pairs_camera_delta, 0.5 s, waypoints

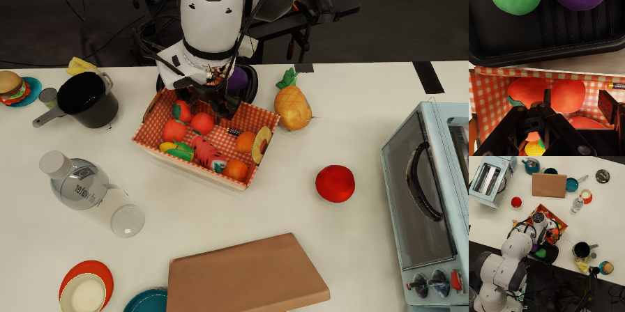R -63 -94 684, -12 38 92, 92 39 -4, 59. Camera 631, -2 -45 -89

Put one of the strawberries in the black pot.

position x=-3 y=+21 z=+21 rotation rx=-1.8 ry=+0.4 rz=-1.1 grip=+1
